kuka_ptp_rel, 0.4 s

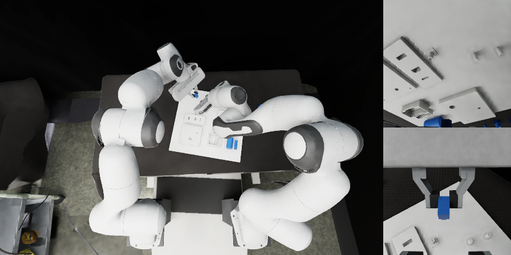R joints -35 29 48 -137 -37 182 39, 536 -34 176, 36 40 -84, 74 -68 -1, 32. L joints -2 41 -12 -92 -29 107 0, 580 18 148, -45 -49 -75, 73 -68 0, 12. Camera 48 29 1173, 32 0 -95, 0 -100 0

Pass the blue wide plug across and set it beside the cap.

R: PTP_REL {A1 -9.57, A2 -1.06, A3 6.46, A4 -5.13, A5 -1.78, A6 -6.72, A7 -8.26}
R: GRIP(32.2)
L: PTP_REL {A1 2.34, A2 1.67, A3 0.92, A4 2.11, A5 2.75, A6 -3.47, A7 3.90}
L: GRIP(0.0)
